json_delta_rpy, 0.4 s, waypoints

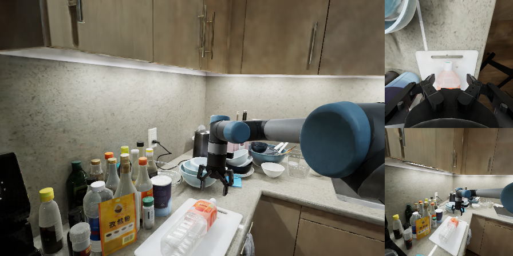R 844 -36 104, -12 14 -98, -87 -49 4, 85. Camera 270 449 524, 82 -53 -21, -54 -84 3

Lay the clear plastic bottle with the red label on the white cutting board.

{"arm": {"position": {"x": -31.7, "y": 0.1, "z": 59.1}, "rotation": {"roll": -0.1, "pitch": -0.4, "yaw": 0.0}}}
